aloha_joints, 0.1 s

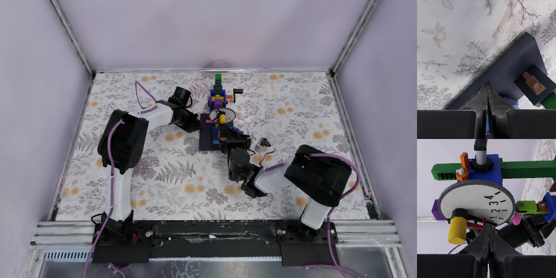R joints 57 99 31 68 56 91, 324 -32 182, 100 2 0, 0 1 -100, 0. L joints -24 120 79 -21 7 -80, 423 61 28, 39 -30 -87, 70 -52 49, 0. Camera -192 20 958, 51 0 -86, -1 -100 0
[-0.415, 2.096, 1.385, -0.365, 0.131, -1.389, 0.00, 0.990, 1.736, 0.540, 1.188, 0.974, 1.582, 0.00]

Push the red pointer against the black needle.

[-0.422, 2.135, 1.370, -0.389, 0.105, -1.378, 0.00, 0.997, 1.740, 0.541, 1.186, 0.988, 1.580, 0.00]
